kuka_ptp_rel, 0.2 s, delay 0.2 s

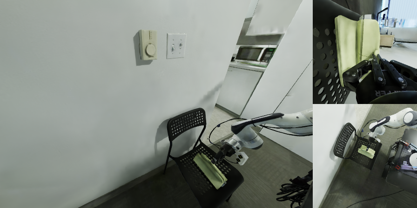R joints -57 99 35 -81 13 124 -56, 491 29 -207, 3 94 -35, 0 35 94, 9. Camera 334 547 492, 76 -41 -51, -48 -88 -1

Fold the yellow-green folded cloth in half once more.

PTP_REL {A1 0.05, A2 0.01, A3 -0.04, A4 0.09, A5 0.11, A6 -0.06, A7 -0.02}
GRIP(0.4)
